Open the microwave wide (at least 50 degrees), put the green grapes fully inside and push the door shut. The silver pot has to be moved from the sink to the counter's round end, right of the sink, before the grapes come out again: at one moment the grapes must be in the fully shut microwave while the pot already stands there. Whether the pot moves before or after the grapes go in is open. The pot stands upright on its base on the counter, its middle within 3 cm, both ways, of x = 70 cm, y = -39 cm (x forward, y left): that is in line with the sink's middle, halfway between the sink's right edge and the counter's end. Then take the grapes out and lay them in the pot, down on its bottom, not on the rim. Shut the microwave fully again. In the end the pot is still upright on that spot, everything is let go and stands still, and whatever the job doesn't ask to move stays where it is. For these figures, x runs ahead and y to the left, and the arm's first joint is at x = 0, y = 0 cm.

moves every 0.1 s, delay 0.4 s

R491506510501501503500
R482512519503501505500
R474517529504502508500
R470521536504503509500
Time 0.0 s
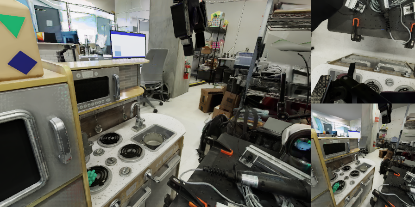C522 R531509349530595506450521416085e611415288

R470522538505503509500
R468521539505504509465
R467520539505504510465
R466519539505503510467
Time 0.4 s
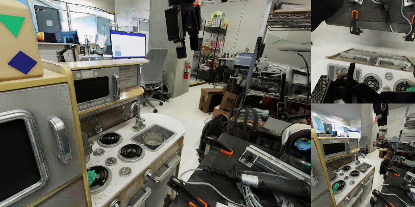C522 R526512353525596508449520416085e609415289

R466518540505503510473
R466518541506503510482
R466518540505503510492
R465519540505503510500
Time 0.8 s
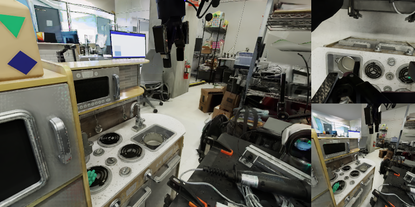C522 R518519363515598511445518418068e604415295

R465519540505503510500
R465519540505503510500
R465519541505503511500
R465519541504503511500
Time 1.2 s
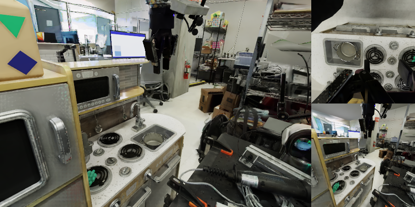C522 R509525373505599515442515420045e598416301

R466519541504503511500
R465519541504503511500
R464519541504503511500
R464519541504503511500
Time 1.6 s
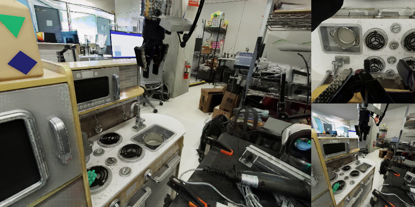C522 R501530382496598518439512422045e593417307

R464519541503502511500
R465518539503502510500
R468516536502502509500
R471513531502501508500
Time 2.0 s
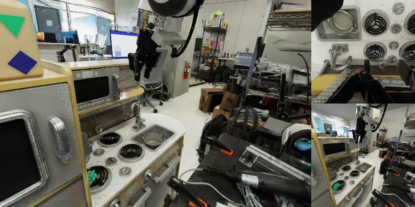C522 R492536393485596522436507423045e586421316

R475510526501501507500
R478507522501501506500
R481505518501500505500
R483503516501500504500
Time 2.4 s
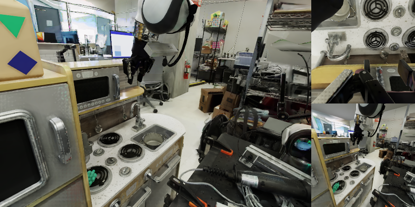C522 R484542403477594525434504425045e580426323

R485502514501500503500
R486502513501499503500
R487502512501499503500
R488502512500499503500
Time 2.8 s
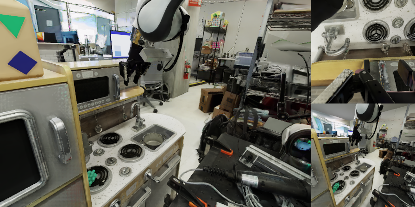C522 R479545408473593526433502426045e576430328

R490502511500499503500
R491501509
R493500507
R493499505
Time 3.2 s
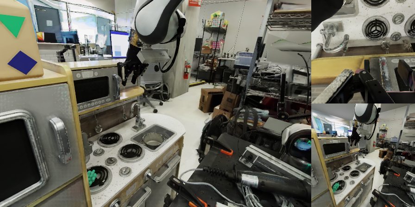C522 R477546410472592527433501426045e574431330

R494498504
R494498503
R495499503
R497500502
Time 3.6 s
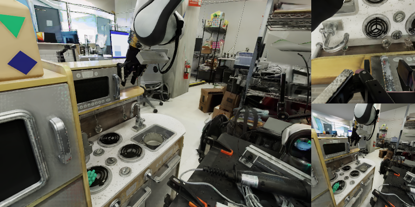C522 R476546412471592527433500426045e574433331

R498500501
hold
hold
hold
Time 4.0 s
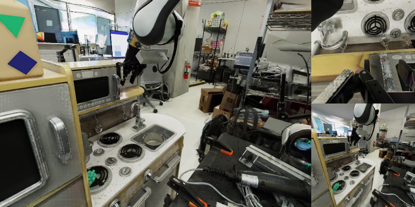C522 R474546412470592527434500425045e574433331

hold
R489505504
R477509508
R471512511
R468515513
R473514513
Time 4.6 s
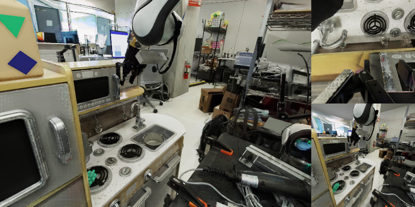C522 R474546413469591526434499425045e573433332

R479512513
R487507510500501497460
R494504506500501497460
R498501502500501497460
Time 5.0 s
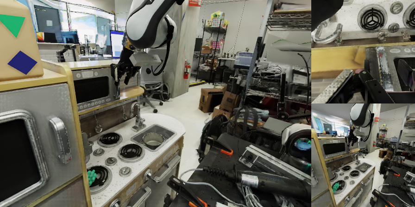C522 R467548415467591526435498424045e569438335

R501500500500501497467
R502500499500501497477
R502500499500501497482
R502500499500501497482
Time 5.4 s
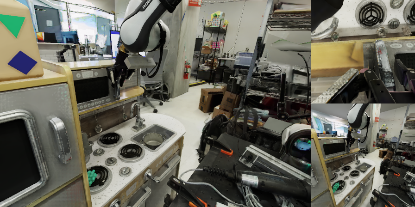C522 R462551418466590526435498424033e566442338

R502500499500501497482
hold
hold
hold
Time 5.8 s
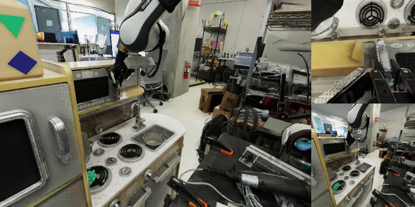C522 R462551418467591526435498424019e566442338

hold
R511500489499504500490
R521500479498507499490
R530500467497510498490
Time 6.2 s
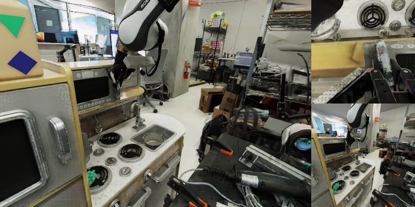C522 R462551418469591526435500424019e565442337

R536500457497512497490
R539500451496512497490
R538500446496511497490
R537500442496510498490
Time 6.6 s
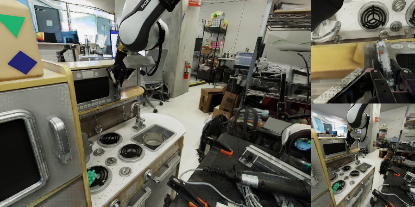C522 R464551417471592527432500427019e566441335

R535500441496510498490
R531499438497510499490
R528499436497509499490
R525499435498509500490
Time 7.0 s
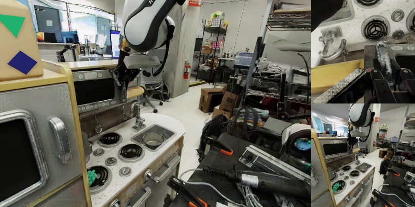C522 R471551409477593528424500436019e567436329

R521499434498508500490
R518499433498508500490
R515499433498508501490
R510499432498507501490
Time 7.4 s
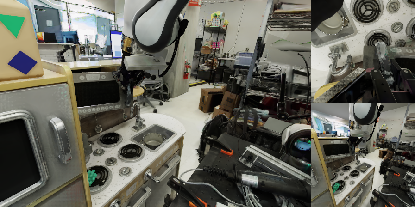C522 R479551395483594529415501447019e571429321

R506498432499507501490
R504498433499507501490
R499498434499507502490
R496498438499505502490
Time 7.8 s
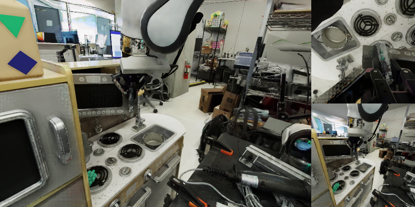C522 R484551380488594531409501459019e575425314

R494498443499504502490
R493498451499502502490
R493498458499501501490
R493498464499500501490
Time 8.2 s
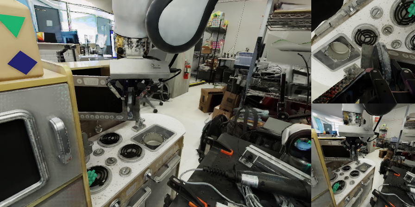C522 R485551367491594532405502470020e578422309

R493498469
R494498473499498501490
R494498476
R494498478499498501490
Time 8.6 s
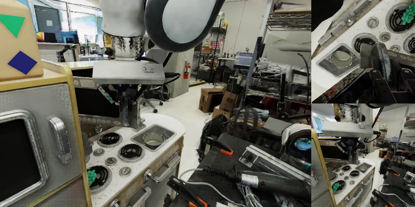C522 R484551354494594533402501479021e579421305

R494498478
R494498478499498500490
R495498480499497500490
R496498483499497500490
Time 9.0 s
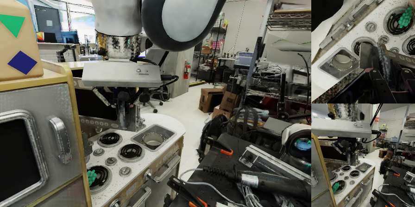C522 R483551349494594533402500482021e578421304

R497498486499496500490
R497498488499496500490
R497498488499496500490
R497498489499496500490
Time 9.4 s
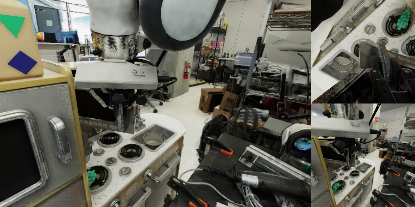C522 R482551347495594533401500484021e578421303

R498498490499496500490
R499498493499497500490
R500498496
R501498498
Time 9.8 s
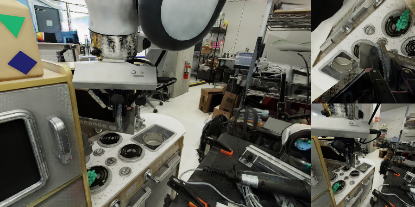C522 R482551345495594533401500484021e578421303

R501498500
R501498500
R501498500
R501498500
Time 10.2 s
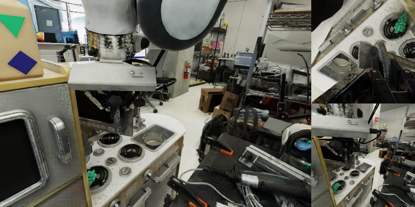C522 R481551343494594533402500482022e578421303

R501498500
R501498500
R501498500
R501498500
R501498500
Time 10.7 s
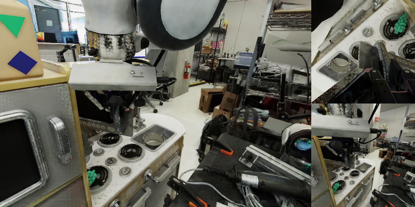C522 R481551343494594533402500481022e578421303

R500499498500501501517
R500500497501501500516
R501500492501501500517
R503502489501502500510
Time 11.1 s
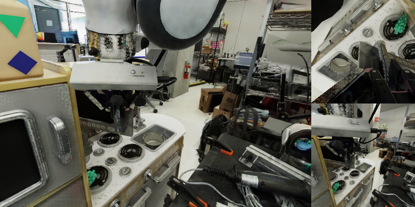C522 R481551343494594532402501481022e578421303

R511510483499499498500
R517515479498495497500
R522520482496488497500
R524523486494483497500
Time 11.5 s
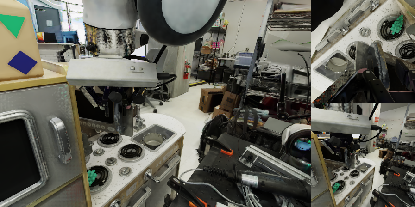C522 R480549341492594532402499479038e580421302

R526526495493480497500
R528528502493478498500
R528530508494477498500
R528532511494477498500
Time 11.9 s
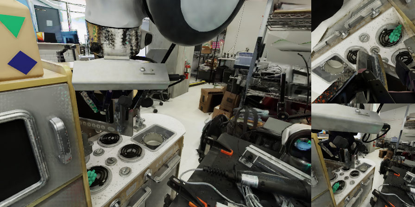C522 R483550335491595529405500469038e582419301

R527532513495477497500
R525533515496476497500
R522533518497476498500
R520535520497476498500
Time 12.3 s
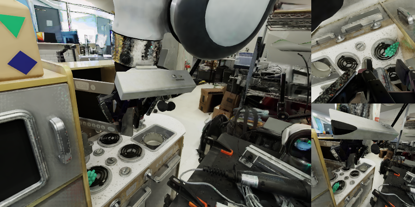C522 R490556334486597520416500445038e585419302

R516536523497476497529
R512537524497476497529
R507537526497476497535
R503537527497476498526
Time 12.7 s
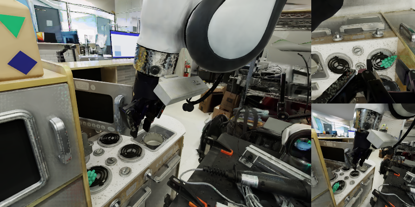C522 R497561338483598513435499424038e586419304

R496536528496476499517
R491536528495476500508
R485536527493476501500
R482536526492476501500
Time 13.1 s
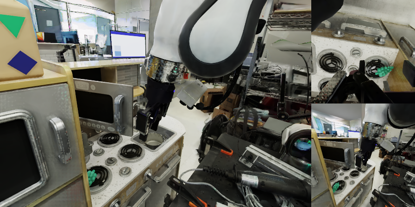C522 R502567345483598507459499409063e584420309

R479536524490477502500
R477536522489477503500
R474535520488478505500
R471535518487478506500
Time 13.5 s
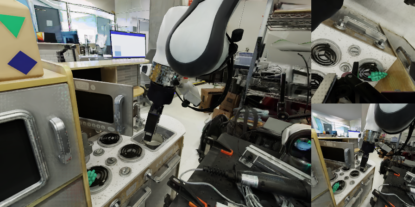C522 R503571352482598501483498401075e581423316

R467535515486479507500
R464535513486479508500
R460535511486479509500
R459536510486479510500
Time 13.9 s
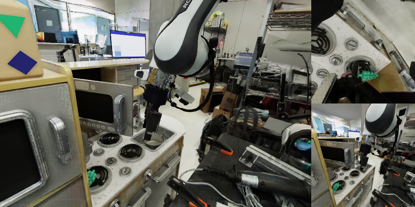C522 R499577360480597490515493401075e580429331

R457538509487480510500
R456540508487480511500
R455543506488480511500
R455545504488480511500
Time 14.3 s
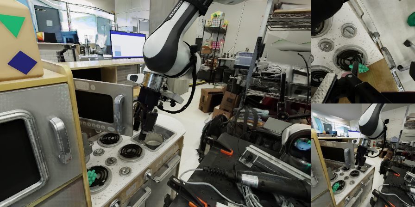C522 R492581364477595478537488408075e581437343

R455547503489480512500
R456549502489481512500
R457551501489481512500
R458553500490481512500
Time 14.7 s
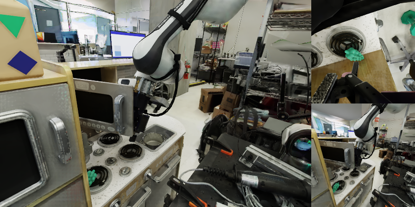C522 R479586365473589463563487424075e580452356

R460556498491483511500
R464557496492485509500
R470556495493488507500
R481549496495493503500
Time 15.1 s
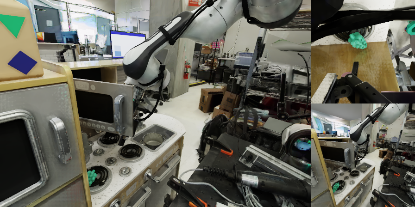C522 R467592365471582450581494442075e576468363

R487547496496496501500
R493544495496497499500
R495543494497497498500
R497542494497498497500
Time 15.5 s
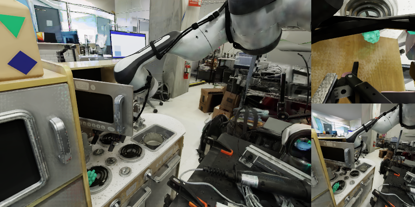C522 R456598364470575441591504458075e571485365

R499542493497499496500
R501542493497499496500
R502542493497499496500
R503542493497499496500e484532488
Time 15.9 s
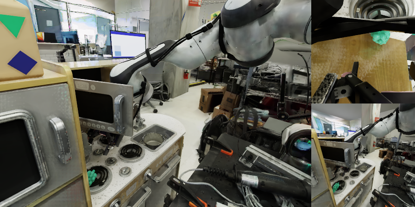C522 R451601363469572438593509463075e568493364

R504541493497500495500e485529488
R506538494498501494500
R508536494498502493500
R510534495498502493500
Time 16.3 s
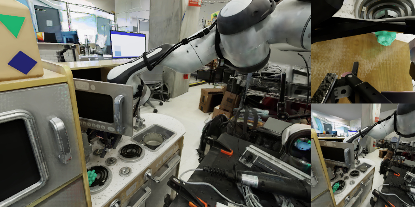C522 R449603362469571437593511466075e565496363

R511534495497502493500
R511534496497502493500
R509530496497503494500
R504521497498503496500
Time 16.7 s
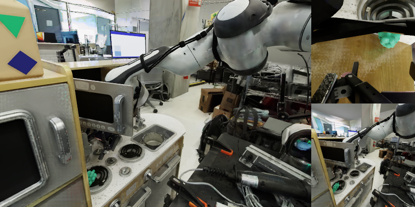C522 R447605362469571436594513468075e563499362

R501510499499503497500
R499501502
R498496503
R499495502
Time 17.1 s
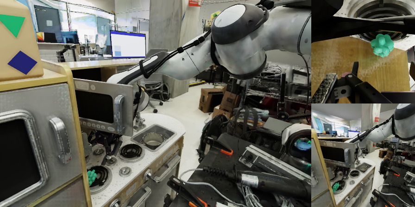C522 R450612361472571435594509468075e562502361

R501496500
R502497498
R503497498
R503497499
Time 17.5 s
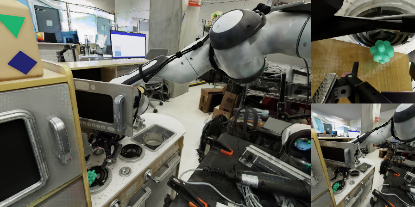C522 R449614361471571435594507465075e561504360

R503497499
R503498498
R503499498
R503500499
R503501500
R503501502
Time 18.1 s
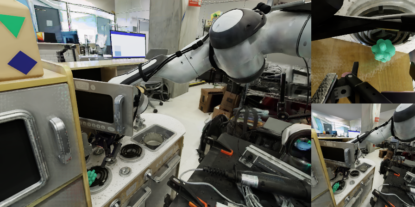C522 R449614361471571436594507465075e561504360

R502501502
R501501502
hold
hold
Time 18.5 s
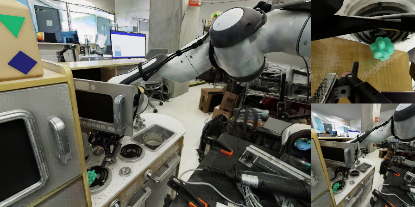C522 R449613360472571435594506466075e561503360

hold
hold
R496511493
R493521486
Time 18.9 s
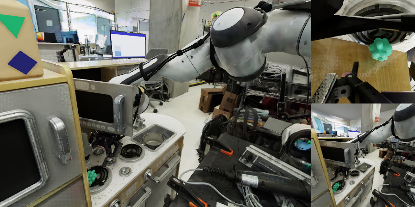C522 R450613361472571435594506466075e562503360

R493521487
R491524487
R490524488
R490523491
R490522492e486515487
R490520494e486514486
R488518495
